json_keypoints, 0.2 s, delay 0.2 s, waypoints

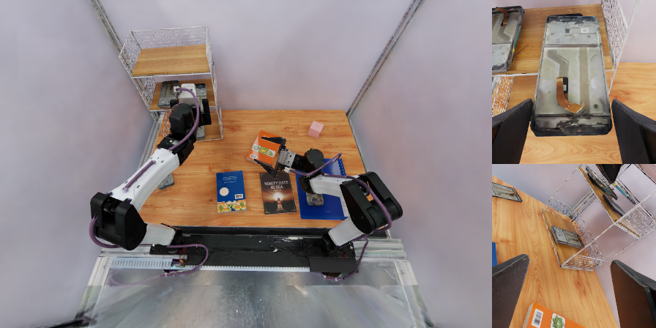R 320 -32 242, 22 96 17, 72 -28 63, 83. L 453 225 318, 99 8 -14, 8 -100 -3, 76. Camera -114 11 864, 51 2 -86, 2 -100 -1
{"right": {"points": [293.6, -147.5, 221.3, 282.6, -17.9, 208.9, 357.3, -46.6, 274.6]}, "left": {"points": [334.6, 215.4, 334.1, 456.7, 177.3, 315.9, 449.4, 272.8, 319.3]}}

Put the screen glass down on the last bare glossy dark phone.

{"right": {"points": [293.3, -148.2, 221.9, 282.8, -18.5, 209.2, 357.6, -47.6, 275.4]}, "left": {"points": [361.5, 219.7, 345.4, 484.7, 190.7, 337.4, 476.8, 271.9, 339.1]}}
